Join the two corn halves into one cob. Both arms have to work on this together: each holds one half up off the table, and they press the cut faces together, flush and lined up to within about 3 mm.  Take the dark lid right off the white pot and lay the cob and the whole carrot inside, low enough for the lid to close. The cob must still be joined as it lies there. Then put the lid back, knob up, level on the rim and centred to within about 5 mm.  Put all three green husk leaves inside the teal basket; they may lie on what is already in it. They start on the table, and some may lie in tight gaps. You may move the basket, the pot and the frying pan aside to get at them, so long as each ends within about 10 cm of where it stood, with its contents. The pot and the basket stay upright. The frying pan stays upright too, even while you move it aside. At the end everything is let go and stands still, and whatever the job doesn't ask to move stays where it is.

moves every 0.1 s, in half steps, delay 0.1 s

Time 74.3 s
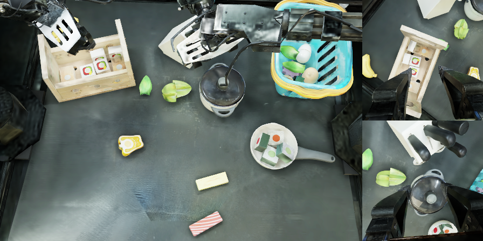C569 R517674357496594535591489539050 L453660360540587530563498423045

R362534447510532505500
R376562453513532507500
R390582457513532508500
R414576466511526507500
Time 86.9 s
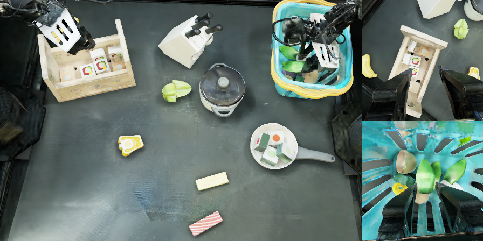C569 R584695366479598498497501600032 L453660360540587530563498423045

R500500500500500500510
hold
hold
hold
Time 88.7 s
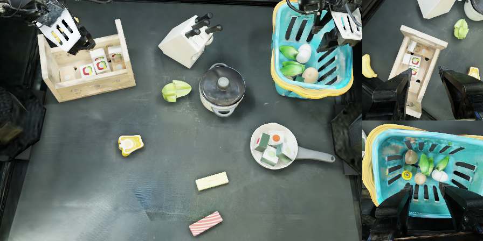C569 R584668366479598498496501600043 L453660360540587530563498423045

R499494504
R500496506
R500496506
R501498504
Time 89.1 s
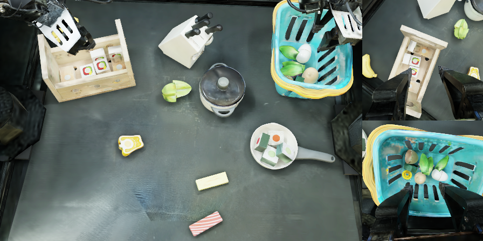C569 R584667366479598498496501600043 L453660360540587530563498423045

hold
hold
hold
hold
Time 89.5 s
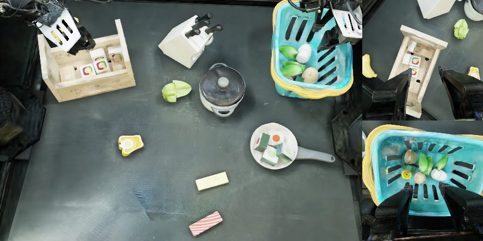C569 R584667367479598498497501600043 L453660360540587530563498423045

hold
hold
hold
hold
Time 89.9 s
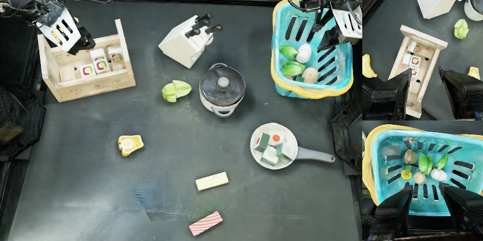C569 R584667367479598498497501600043 L453660360540587530563498423045

hold
hold
hold
hold
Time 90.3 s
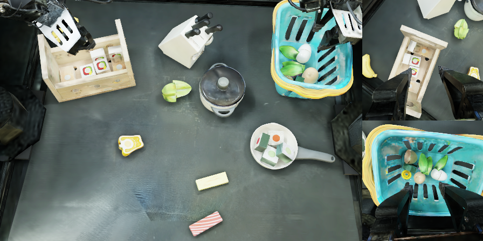C569 R584667367479598499497501600043 L453660360540587530563498423045

done
